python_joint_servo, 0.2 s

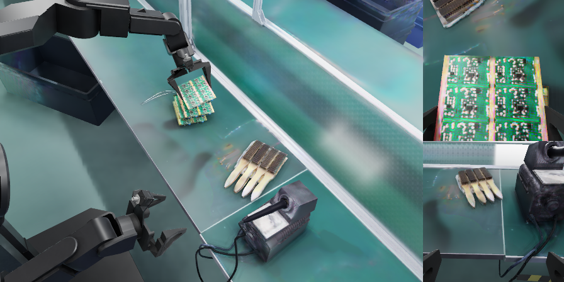R joints 28 7 -7 -130 -9 1 34, 300 -246 127, 93 0 -36, 0 -100 1, 99. L joints 76 -18 -94 34 11 -64 31, 585 122 108, 1 -67 -74, -97 18 -18, 97. Camera 164 -636 863, 35 55 -76, 85 -53 0
right.servo_j([0.488, 0.122, -0.123, -2.267, -0.163, 0.018, 0.585])
right.gripper.move(0.099)
left.servo_j([1.333, -0.321, -1.642, 0.586, 0.184, -1.118, 0.538])
left.gripper.move(0.097)

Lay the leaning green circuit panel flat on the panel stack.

left.servo_j([1.313, -0.311, -1.655, 0.566, 0.169, -1.106, 0.559])
left.gripper.move(0.080)
